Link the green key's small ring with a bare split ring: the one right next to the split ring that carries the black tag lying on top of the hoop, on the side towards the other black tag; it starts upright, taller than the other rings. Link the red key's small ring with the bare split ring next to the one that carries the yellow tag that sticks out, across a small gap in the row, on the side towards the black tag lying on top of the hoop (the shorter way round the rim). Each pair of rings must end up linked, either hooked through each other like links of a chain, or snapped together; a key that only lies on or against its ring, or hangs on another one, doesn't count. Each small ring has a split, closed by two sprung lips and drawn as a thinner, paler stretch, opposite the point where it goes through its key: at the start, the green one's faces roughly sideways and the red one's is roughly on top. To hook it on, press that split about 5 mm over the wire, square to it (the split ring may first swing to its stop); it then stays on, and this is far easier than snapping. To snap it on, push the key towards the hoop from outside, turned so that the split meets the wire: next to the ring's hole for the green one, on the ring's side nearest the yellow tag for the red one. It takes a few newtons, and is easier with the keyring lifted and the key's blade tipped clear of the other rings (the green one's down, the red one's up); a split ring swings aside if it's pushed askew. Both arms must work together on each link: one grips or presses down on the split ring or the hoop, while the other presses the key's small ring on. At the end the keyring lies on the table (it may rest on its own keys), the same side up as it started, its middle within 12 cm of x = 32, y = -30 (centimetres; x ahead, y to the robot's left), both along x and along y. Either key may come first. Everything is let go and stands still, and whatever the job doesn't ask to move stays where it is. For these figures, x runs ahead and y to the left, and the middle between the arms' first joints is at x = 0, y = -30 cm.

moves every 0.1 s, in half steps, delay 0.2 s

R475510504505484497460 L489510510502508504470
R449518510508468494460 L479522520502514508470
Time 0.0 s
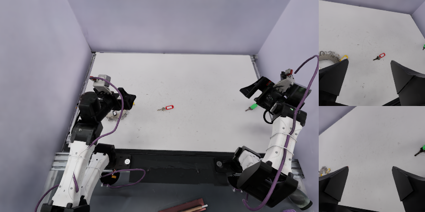C559 R597663361487546588584553485095 L459657357540522589589466468094

R427528515513454491460 L472532528503522510479
R413522518519446488479 L480536526506532512500
R414518522522444486485 L493528522511540512500
R417514522524442485495 L497520520514544513500
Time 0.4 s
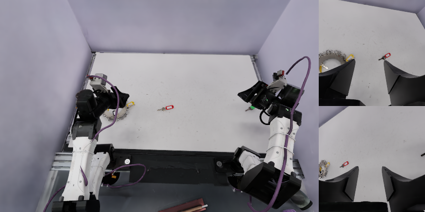C559 R590667361477546586585552495047 L452662361539526589590467471065

R417514522527442486500 L495516521516544514500
R416514521527442486500 L490518521517544516500
R415516519528442488500 L486516521519542515500
R413514520528442488500 L486514521519542515500
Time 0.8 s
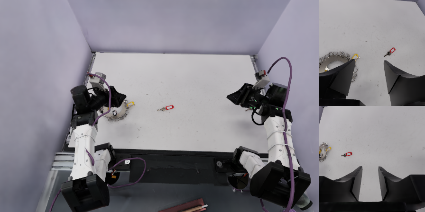C559 R578672364457543580586547521037 L448669366549529582586470459065

R416512521528442488500 L485504523523542515500
R415514519528440488500 L484500526523540515500
R415516519529440490500 L481498528523540515500
R414512517529440492500 L481502525521540514500
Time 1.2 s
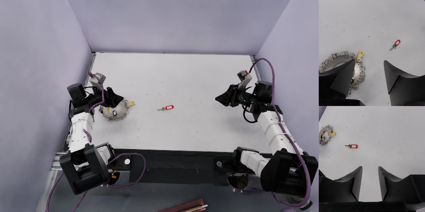C559 R565677366439541568579541546037 L444676370559531575581473448065

R414508517531440491500 L481506523518538513500
R413502520532440492500 L482512518514538511500
R414496524535440493500 L483516515514536509500
R415490528536440495500 L483516515513536507500
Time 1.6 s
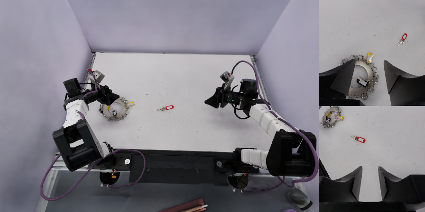C559 R553685367425542551565536567037 L438680376566532568574483435065

R414494526534440496500 L484516513512536505500
R414496522532440497500 L486514512512536505500
R413500518529440496500 L485514510511534503500
R413506511527440495500 L488514508508534503500
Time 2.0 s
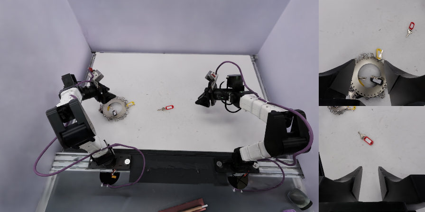C559 R541689370415542533546526585037 L432686381572536559565491425065

R414508508522440495500 L488514506507532501500
R417512504521438496500 L487512509506530499500
R418514502518438495500 L488516504504526498500
R419518496516438496500 L489518501502524499500
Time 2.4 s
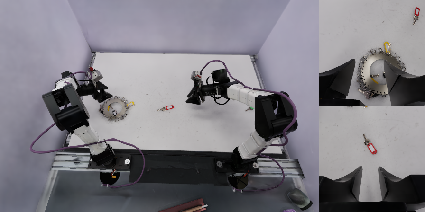C559 R528693373411544514522514597037 L427691386578539549554498416065

R419518492513438495500 L495522494501520497500
R421520487512440496500 L498526492499516498500
R446508483506456499500 L502514486497510495500
R461518477503464501500 L504516487497506495500
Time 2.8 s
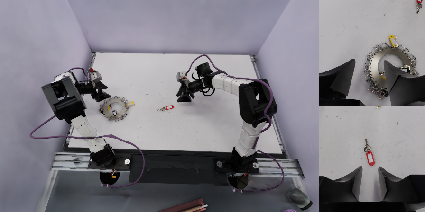C559 R516698377413549493495504600037 L424697390582540541544502410065

R475522477499472503500 L505514488497502495500
R475522486499476503500 L503514489496500493500
R479524486497482504500 L503516489496500493500
R484518481498488505500 L507518487494500492500
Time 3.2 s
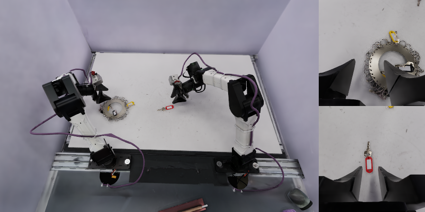C559 R510703377417552481479501598037 L424701389583541538540504409065

R488512486496492506500 L508518485494498492500
R489510488496494506500 L508514485494498492500
R490516485496494506500 L508512485494498492500
R492520484494494505500 L507508487493498490500
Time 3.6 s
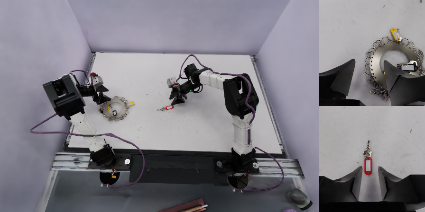C559 R509706377418553478474500597037 L423704390583541538540504408065

R491520482494494505500 L509510486493498490500
R492522484494494505500 L508510485493498490500
R492516484494494505500 L508506485493498490500
R491508482494494505500 L508502485493498490500
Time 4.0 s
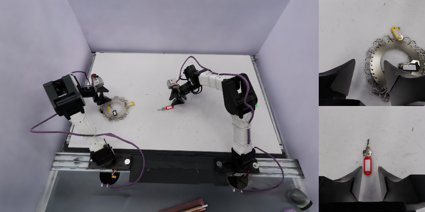C559 R509709377418553478474500597037 L423706390583541538540505409065

R491502482495496507500 L508500485493498490500
R491500482495496507500 L508498485493498490500
R493500481494496505500 L510498484493498490500
R492496484494496505500 L510498484491498491500
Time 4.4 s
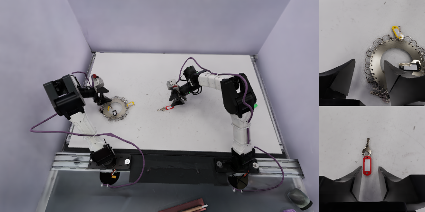C559 R509711377418553478474500596037 L423707390582541539540505409065

R492494484494496505500 L511498486493498490500
R493494486496496505500 L508496489493500490500
R496496488496498505500 L509496491494500492500
R499500494 L506494495496500493500
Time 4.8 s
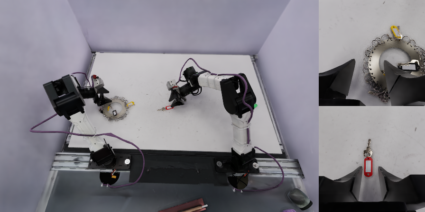C559 R508711376417551477473500596037 L423707389583541538540503409065

R503502496 L504490503
L501488506
L499490507
L497492508
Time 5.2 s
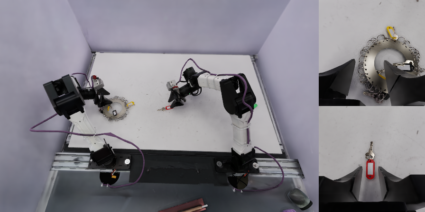C559 R508710375417549475472501596037 L424708387584540536540498409065

L497494508
L497494508
L496496506
L497498504
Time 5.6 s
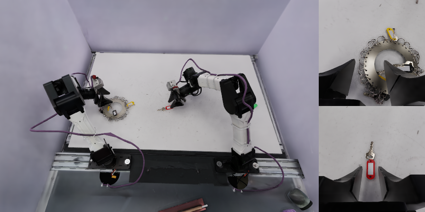C559 R508711374417549475472501596037 L425707387584539537541499409065

hold
hold
hold
R503512501 L497514504501496502500
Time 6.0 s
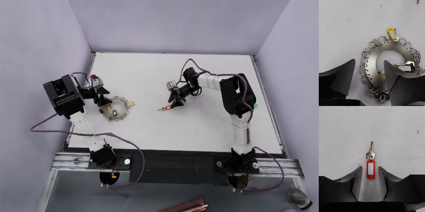C559 R508711374417549475472501596037 L424706388584539537541500409065

R506522504 L496528506501494502500
R505522502 L496528506501494502500
R505526504 L501536502497492499500
R504524507 L501536502496492497500
R503524510 L502540499496494497500
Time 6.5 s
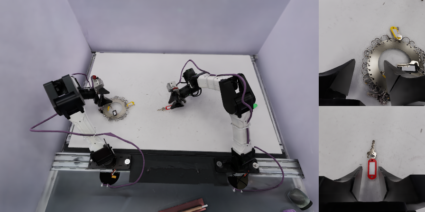C559 R508713373417550474471502596037 L424708389583539539542502409065

R504518512 L502532499496494497500
R503516510 L503532496495496496500
R504514512 L504532495494496496500
R504516512 L506534495494498496500
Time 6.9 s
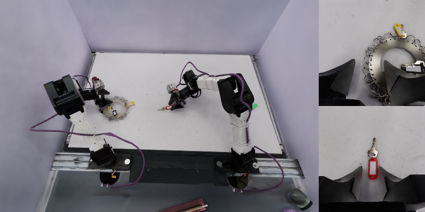C559 R508715373417550474471503596037 L423711390582540541543504410065

R505518509 L505536493494498496500
R505518509 L506534490494498496500
R505512509 L506530490494498496500
R504508512 L506524490494498496500
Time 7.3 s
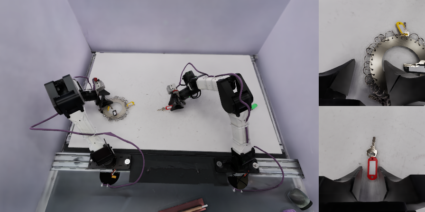C559 R508717373417550474471502596037 L423714390582539542544504410065

R505508509 L506518490494498496500
R505508509 L506518490494498496500
R505508509 L506516490494498496500
R505508509 L506518490494498496500
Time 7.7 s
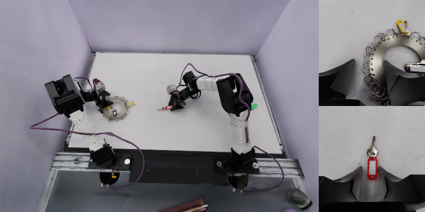C559 R508717373417550474471502596037 L423715390582539542544504410065

R505506509 L506516490494498496500
R504506507 L504510494
R505508504 L502504499
R505508504
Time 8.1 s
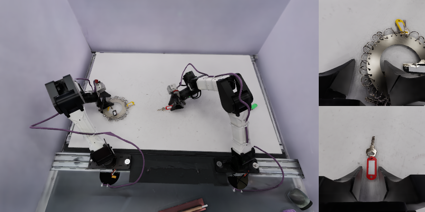C559 R508717374417549474471501596037 L424717389582539541544501410065

R504506503
R504506503
R504506503
R504506503
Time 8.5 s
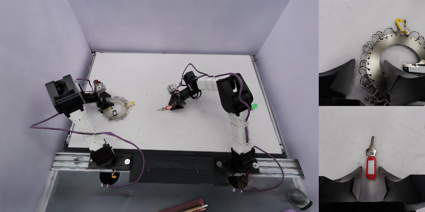C559 R508717374416548474471501596037 L424717389582539541545500411065

R504506503
R504506503
R504506503
R504506503
R504506503
R501504502
R501504502501502497495 L500498500500500500495
R501504502501502497495 L500498500500500500495
R503504501500502496490 L500498500500500500490
R503504496498500496490 L500498500500500500490
R503504496498500496490 L500500500500500500490
R503504496498500496490 L500500500501500502490
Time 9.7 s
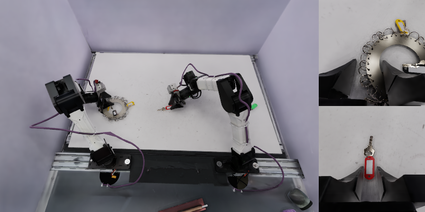C559 R508718375416548475471500596028 L424717389582539541545500411056

R503504496498500496490 L500500500501500502490
R502504495498500496490 L500500500501500502490
R502504495498500496495 L499500498501500502490
R502502495498500496495 L499500498501500502495
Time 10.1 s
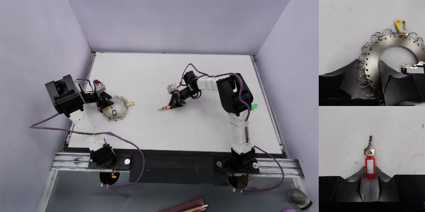C559 R508718375416548475472499596021 L424717389582539542545500411047

R502504495498500496495 L499500498501500502495
R502504495498500496505 L499500498501500502495
R502504495 L499500498499500503505
R502504495
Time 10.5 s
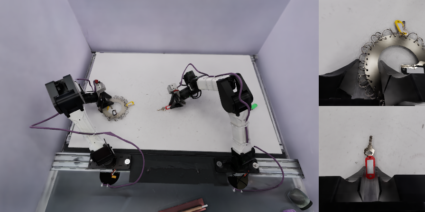C559 R508718375416548475472499596020 L424717389582538542545500411047

R502504495
R502504495
R502504495
R502504495
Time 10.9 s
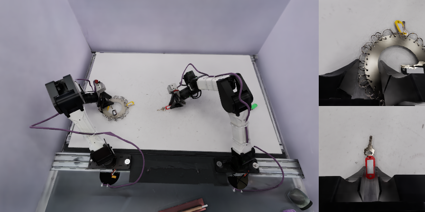C559 R508718375416548475472499596020 L424717389582538542545500411047

R502504495
R502502495498500496490
R502504495
R502502495
R502502495
R502504495
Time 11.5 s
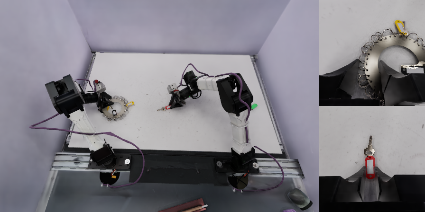C559 R508718375416548475472499596020 L424717389582539542545500411047

R502504495
R502504495
R502504495
R502504495
R502504495
R502504495
R502504495
R502504495
R508480494 L507494501
R516456492 L513486500
R524436490496502497490 L527484500
R529418487494504496490 L537480501
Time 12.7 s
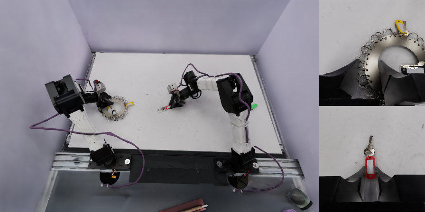C559 R508718375416549475471500596020 L424717389582540542545500411047

R532414488490508498490 L553482507
R528408488487512505490 L560484512506500495500
R526408489481518507490 L573486514506500495500
R528416485475524508490 L579486518506498495500
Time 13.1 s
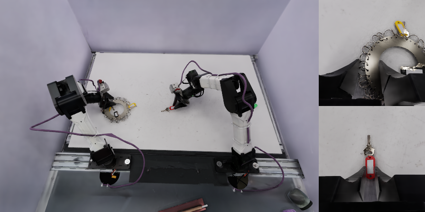C559 R514716374420555476476507597020 L429716387581543540544499410045

R530426480471528508490 L584486520508498494505
R530434476466528508490 L589484524509496495500
R515436481476520510490 L559484528509496495500
R512434485476520510490 L559484528509496495500
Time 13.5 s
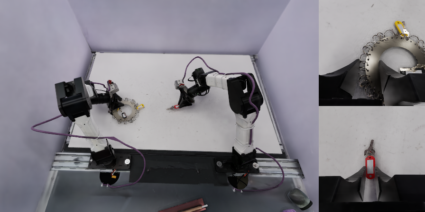C559 R521713373419556480489518598020 L442716385582543538543498410044

R515432481476522510490 L565482530511496495500
R509434482481518512490 L552482523510496493500
R514434484480520510490 L566482520511498495500
R516434487479522511490 L572482522509498495500
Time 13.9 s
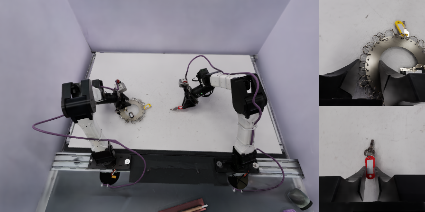C559 R526712372419556483501531595020 L452717385582543538543497410044

R509436486483518511490 L556482521509498495500
R515436486479520511490 L568482519509498495500
R519436484478522509490 L573484519508498494500
R511438486483518511490 L557484518508496494500
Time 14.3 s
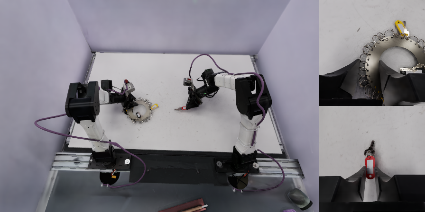C559 R531711371419556486512540591020 L462717386582544537542497409044

R519440484480522510490 L569484516509498495500
R522442482478524509490 L574484518509498495500
R513444486483518511490 L558484517509498495500
R523446484480520510490 L565484516508500494500
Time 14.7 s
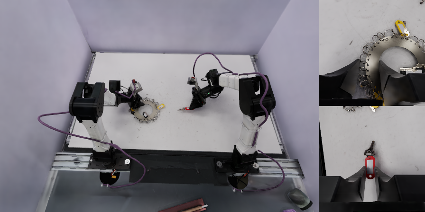C559 R536710370419557489523549584020 L472717386582544537542497410044

R526450485480520510490 L562486515507498492500
R520450483483518511490 L549488517507498492500
R523450484483520511490 L550490515507500492500
R520450483485518510490 L543494514505500493500
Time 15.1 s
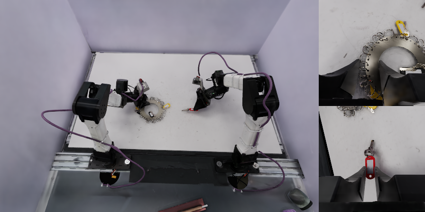C559 R542710368419559491534558575020 L480716386581544538543499410044

R519448484485518510490 L541494515505500493500
R510448488490512512490 L533492517508500494500
R506450490492512511490 L531490518510500493500
R502450490493510513490 L526490520510500493500
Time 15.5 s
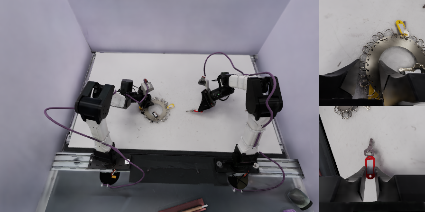C559 R548711367420560493542563565020 L485716385581545537543498410044

R502452490495510512490 L528492519507502492500
R503452492495510512490 L528492519507502492500
R503452492495510512490 L528490519508502494500
R501450493495510512490 L531488520510502493500
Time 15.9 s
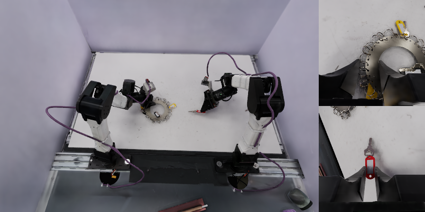C559 R551711366421560494545566560020 L487716386581545538544498410044

R499452494497510513490 L529488521510502493500
R493452495500508513490 L524488521510502493500
R487452497503504514490 L519488524510502493500
R484448499505502513490 L516486523510502493500
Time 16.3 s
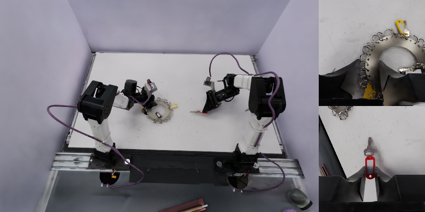C559 R554711365421561494549568554020 L489716385581545538544497410044

R483448502506502515490 L516486523510502493500
R483448502506502515490 L516486523510502493500
R482448505507502514490 L515486521510502493500
R483450506507502514490 L513488516509504495500
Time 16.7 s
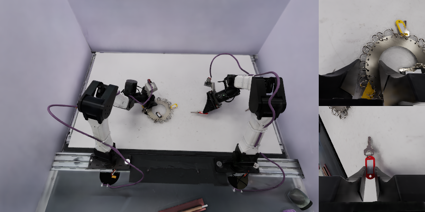C559 R555711364421561494550569553020 L490716386581545538544497410044

R483460506506502515490 L509488509507504496500
R485474506502502513490 L506490504505504497500
R488488504500502509490 L504492500
R494494505501500506490 L504494498
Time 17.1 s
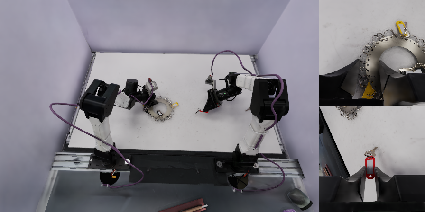C559 R554706364420559496548569555020 L491716388582542539544499410044

R496498505 L503496496
R498500505 L503496496
R500502504 L503498496
R500504504
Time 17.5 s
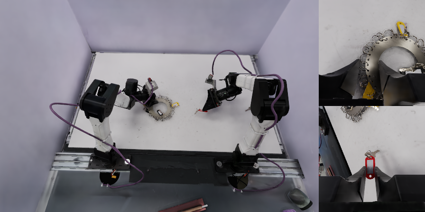C559 R553705364417556496546571554020 L491715388582541540544500410044

R501504502
R501506502
R501506502
R500506500
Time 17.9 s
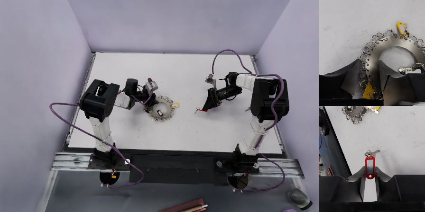C559 R553704365417556497546571554020 L492715388583541539542500409044

R502506499
R502506499
R502506499
R500506500
R502506499
R502504499
hold
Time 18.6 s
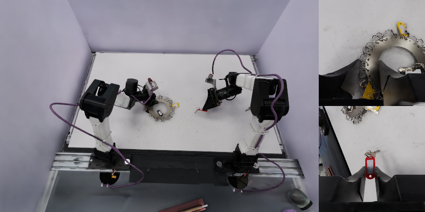C559 R553705365417556496545570555020 L492715388583541538542500409044

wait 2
R491502496514498493490 L498500501500498500490
R481502494529494487490
R474504489542492481490
R468496490549490477490
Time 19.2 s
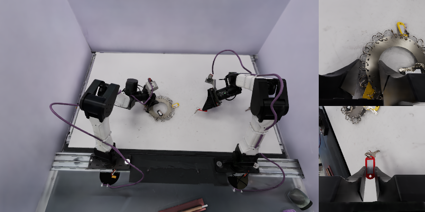C559 R552706365418557497545569556020 L492715388583541538542500409044

R469498500552492478490 L498498501
R472504507548494480490
R471514508535500484490 L498494501
R467518510523502488490 L498490501
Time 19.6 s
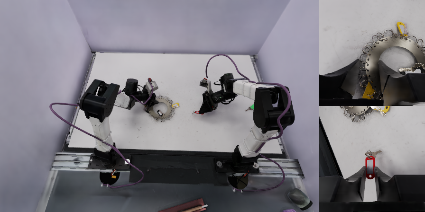C559 R547705361422563503545552572020 L492715388583541538542500409043

R463518515516506492490 L498486501
R460518518511508495490 L498480501
R456518520507508496490 L498476501
R454520524505508497490 L498472501
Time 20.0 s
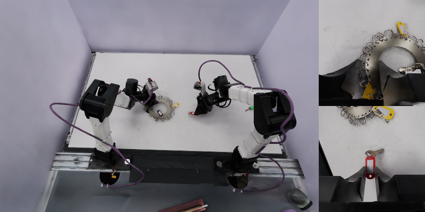C559 R541708361425566507545542579020 L492715388583541538542500409043

R454524524503508496490 L499478503
R457520526502508495490 L499484503
R464510530503510496490 L500488504
R476504528504510495490 L500488504
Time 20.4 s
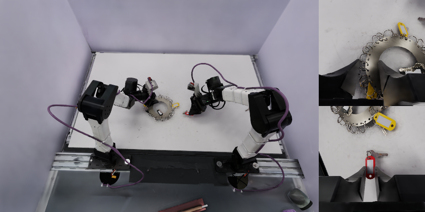C559 R534710362426567507545541579020 L492713387583541538542500409043

R481500528505510497490 L500488504
R481498528506508499490 L500488504
R476498528506506499490 L500488504
R476498528506506499490 L500490504
